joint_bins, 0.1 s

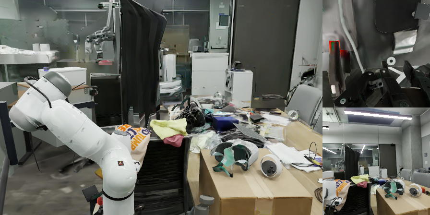R joints -27 -42 104 -165 89 138 -7, 176 246 87, -1 4 -100, -2 100 4, 29. Camera -526 -789 878, 66 71 -26, 73 -68 0

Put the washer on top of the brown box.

125 128 131 129 130 128 127 92
